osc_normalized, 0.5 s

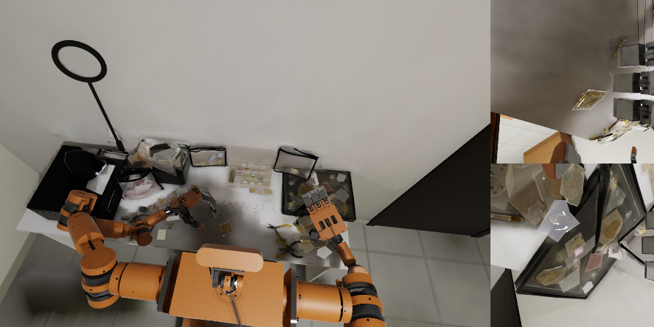R 397 -369 124, 17 -27 -95, -89 38 -26, 112, tips -128 -32 146, -221 -158 112, -197 -190 111, -170 -216 97. L 336 186 86, -65 -42 -64, 76 -26 -60, 75, tips -133 52 135, -167 137 129, -143 166 128, -117 190 111. Camera -89 -36 1356, 53 4 -85, 10 -99 2

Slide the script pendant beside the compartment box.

[0.000, 0.000, 0.000, 0.000, 0.000, 0.000, -0.96, 0.000, 0.000, 0.000, 0.000, 0.000, 0.000, 0.000, 0.000, 0.000, 0.000, 0.000, 0.000, 0.006, -0.016, -0.016, 0.000, 0.000, 0.000, -0.23, 0.000, 0.000, 0.000, 0.000, 0.000, 0.000, 0.000, 0.000, 0.000, 0.000, 0.000, 0.000]
